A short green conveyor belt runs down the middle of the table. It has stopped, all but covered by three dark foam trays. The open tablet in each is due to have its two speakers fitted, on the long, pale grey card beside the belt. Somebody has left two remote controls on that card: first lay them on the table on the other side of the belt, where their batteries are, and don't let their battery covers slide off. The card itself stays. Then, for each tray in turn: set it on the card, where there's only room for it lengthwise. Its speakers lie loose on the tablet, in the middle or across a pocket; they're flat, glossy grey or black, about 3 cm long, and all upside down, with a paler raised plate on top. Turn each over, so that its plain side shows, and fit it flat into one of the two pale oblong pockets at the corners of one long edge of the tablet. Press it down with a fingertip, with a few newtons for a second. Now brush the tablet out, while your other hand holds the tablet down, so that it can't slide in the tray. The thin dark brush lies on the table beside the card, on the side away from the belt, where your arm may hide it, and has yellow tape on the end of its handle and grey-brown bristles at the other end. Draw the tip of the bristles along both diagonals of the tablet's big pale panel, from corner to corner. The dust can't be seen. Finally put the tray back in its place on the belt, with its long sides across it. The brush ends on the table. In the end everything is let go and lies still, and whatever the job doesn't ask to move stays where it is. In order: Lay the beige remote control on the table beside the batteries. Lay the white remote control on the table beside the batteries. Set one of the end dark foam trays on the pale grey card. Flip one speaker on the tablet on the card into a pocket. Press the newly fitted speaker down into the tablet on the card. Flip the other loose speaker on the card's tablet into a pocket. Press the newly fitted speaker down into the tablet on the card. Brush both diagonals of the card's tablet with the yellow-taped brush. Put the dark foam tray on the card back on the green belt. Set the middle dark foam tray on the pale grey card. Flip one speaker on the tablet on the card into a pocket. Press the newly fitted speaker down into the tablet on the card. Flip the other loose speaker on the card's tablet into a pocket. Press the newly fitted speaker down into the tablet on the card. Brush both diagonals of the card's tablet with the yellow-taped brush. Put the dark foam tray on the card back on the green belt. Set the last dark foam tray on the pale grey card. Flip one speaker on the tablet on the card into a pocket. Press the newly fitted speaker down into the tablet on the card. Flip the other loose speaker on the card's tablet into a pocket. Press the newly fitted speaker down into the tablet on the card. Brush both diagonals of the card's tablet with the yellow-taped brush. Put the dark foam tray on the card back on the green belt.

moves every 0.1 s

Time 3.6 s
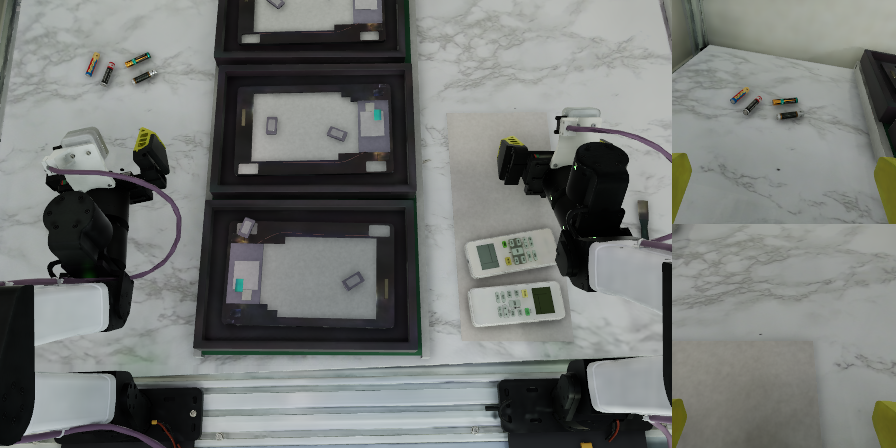C573 R578703344498550586600503501093 L421687340487519597598488516093

R496498490498488497479 L493495492496497500460
R492495480495477494479 L485491483493495499460
R488492470494466491488 L473480469487491498460
R481489465493458489500 L463479458482487497460
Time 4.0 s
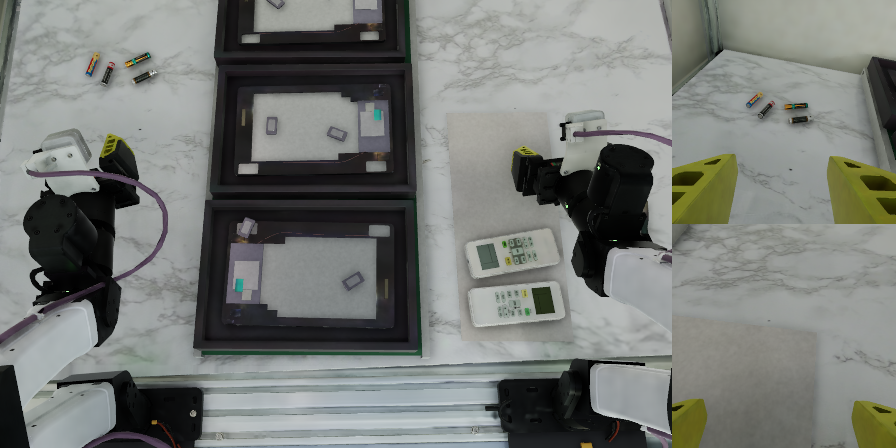C573 R579702339486554583598498518073 L416680334481521596597488521035

R475494460491453489500 L460487451474485496460
R472495459490450489500 L461496449468485495475
R472492458491449489500 L462506446464486493492
R472490456491448490500 L463508442463486492500
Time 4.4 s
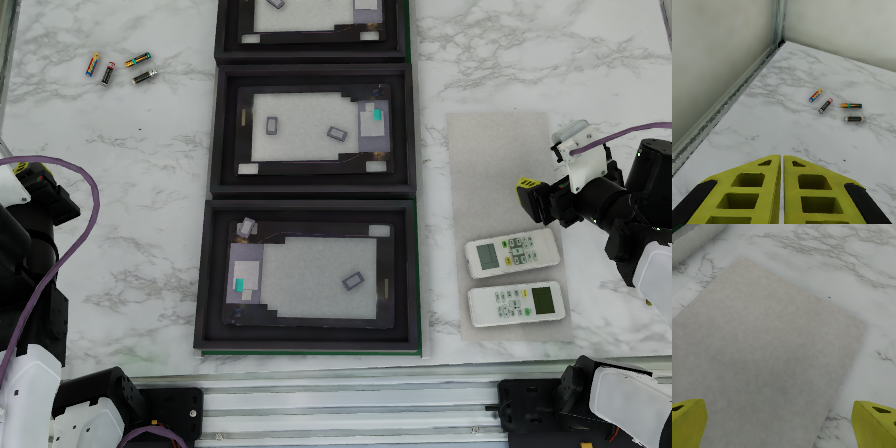C573 R575700330462565566581490557072 L401668320464539585590492542000

R473490452490448490500 L470505444466489492500
R474490448490449491500 L477498448471492493500
R475494445488449492500 L488499460478496494500
R475497441486450493500 L494500470483498495500
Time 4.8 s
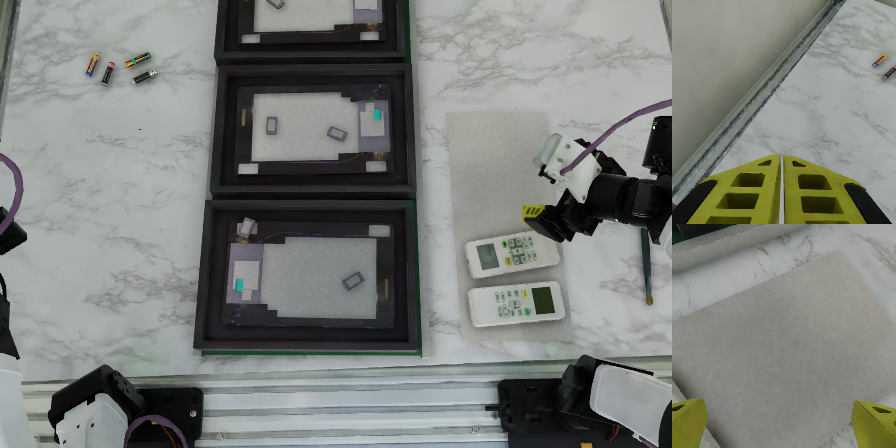C573 R571697321447575539545486588072 L390665306455559567583499556000

R477495441485451493500 L502503483489501496500
R478491440485451493500 L504502491493502497500
R480491443486456493500 L504498496497503498500
R485492447486461493500 L502493499
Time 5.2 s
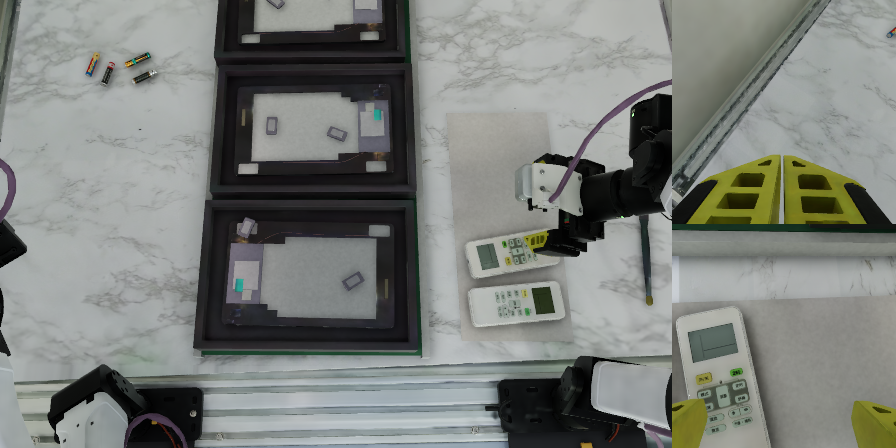C573 R565695310445583509502490600072 L391668302458566562583501556000

R491494457488473496500 L501490500
R495494468490484498500 L501489501
R497495477491491500500 L501491501
R497494482492495501500 L500495501
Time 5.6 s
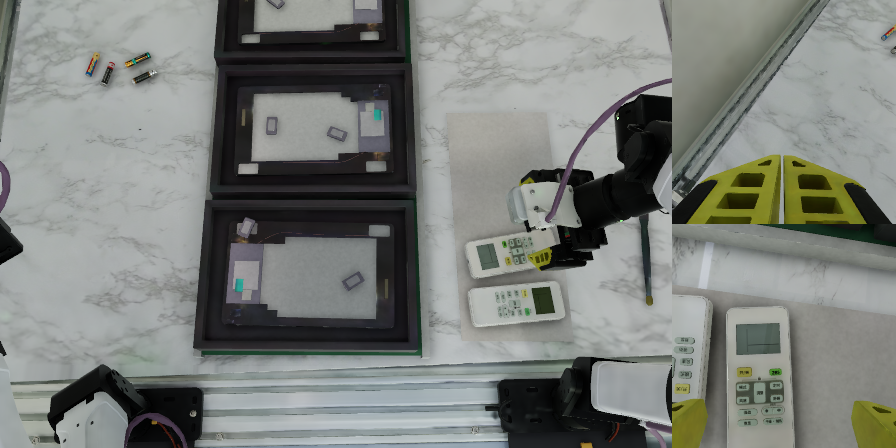C573 R565695304447585498487494599072 L391666302459566563584501555000

R496494484493496501500
R496494485493497501500
R496495486493498501500
R497496488494499501500
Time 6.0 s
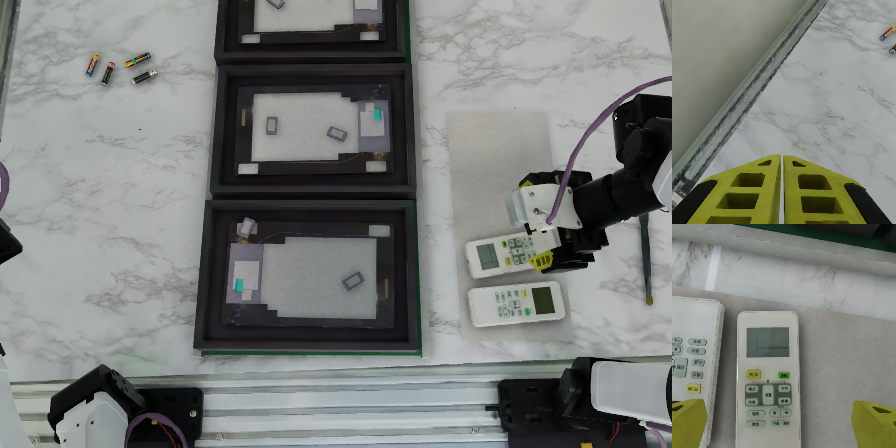C573 R564694302447585494484497599072 L391666302459566563584500554000

R498497491495499501500
R499499494497500501500
R499500497
hold
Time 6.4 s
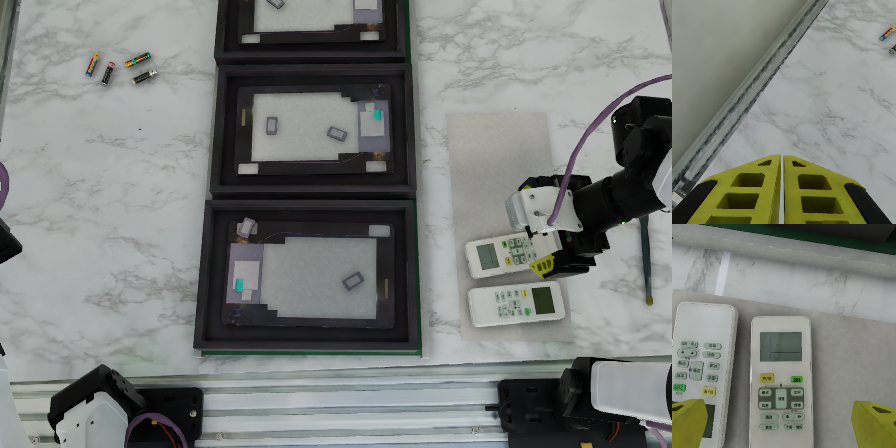C573 R564694300447584491483500599072 L391666302459566563584500554000

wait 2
R499510500
R498519501500500500500
R498519501
R499522504
